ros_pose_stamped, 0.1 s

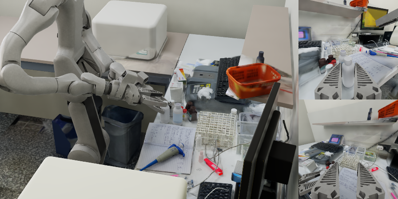R 185 -84 223, 84 41 -35, 44 -90 0, 73. L 174 71 76, 87 -42 -28, -43 -90 0, 49. Base. Camera 523 -1713 1256, -20 83 -53, 97 23 0
right_pose: {position: {x: 0.1852, y: -0.0836, z: 0.2231}, orientation: {x: -0.800, y: -0.186, z: -0.557, w: 0.128}}
right_gripper: {position: 0.0729}
left_pose: {position: {x: 0.1736, y: 0.0711, z: 0.0761}, orientation: {x: 0.778, y: -0.178, z: 0.587, w: 0.134}}
left_gripper: {position: 0.0487}
base: {forward: 0.0000, left: 0.0000, turn_left: 0.000}

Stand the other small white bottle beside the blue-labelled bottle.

right_pose: {position: {x: 0.1852, y: -0.0838, z: 0.2230}, orientation: {x: -0.799, y: -0.186, z: -0.557, w: 0.128}}
right_gripper: {position: 0.0742}
left_pose: {position: {x: 0.1708, y: 0.0667, z: 0.0758}, orientation: {x: 0.776, y: -0.183, z: 0.587, w: 0.138}}
left_gripper: {position: 0.0429}
base: {forward: -0.0003, left: -0.0003, turn_left: 0.001}
